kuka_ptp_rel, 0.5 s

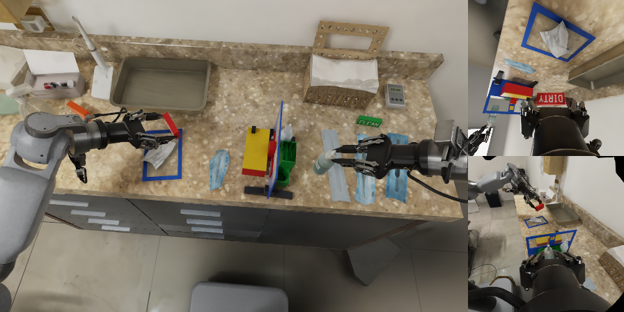R joints -69 -48 41 86 98 -10 -70, 478 -181 230, 26 74 -62, 96 -26 9, 21. L joints -46 -19 54 -87 110 -43 -53, 570 232 155, 49 -70 -51, 82 57 0, 72. Camera 176 24 821, 43 3 -90, 8 -100 0

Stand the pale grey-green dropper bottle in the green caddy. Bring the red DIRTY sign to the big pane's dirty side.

R: PTP_REL {A1 -6.24, A2 -1.33, A3 6.60, A4 0.50, A5 -0.29, A6 3.09, A7 0.75}
R: GRIP(0.0)
L: PTP_REL {A1 -1.02, A2 -6.64, A3 0.57, A4 4.12, A5 1.94, A6 2.39, A7 -7.19}
L: GRIP(30.6)
